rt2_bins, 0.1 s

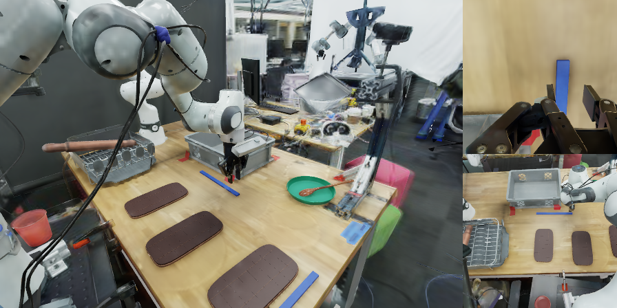R 659 109 71, -1 0 -100, -100 -8 1, 37. Camera 219 -526 546, 51 75 -43, 81 -58 -5

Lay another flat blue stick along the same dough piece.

0 128 128 121 128 128 129 147
